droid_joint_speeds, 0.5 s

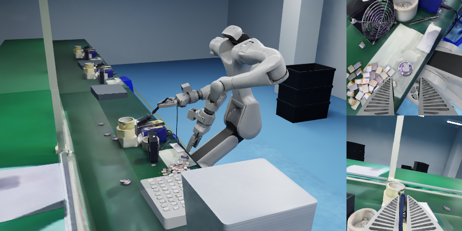R joints -139 3 -11 -145 -21 4 -6, 370 -186 215, 99 -4 -16, -1 -98 18, 13. L joints -65 88 169 -147 -71 47 11, 309 166 79, 22 -32 -92, -82 -57 -1, 59. Camera 973 1684 865, -32 -88 -34, -94 35 0

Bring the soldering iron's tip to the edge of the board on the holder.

[-0.54, -0.18, -0.07, -0.28, -0.08, 0.24, -0.02, 1.00, 0.00, 0.00, 0.00, 0.00, 0.00, 0.00, 0.00, 0.50]
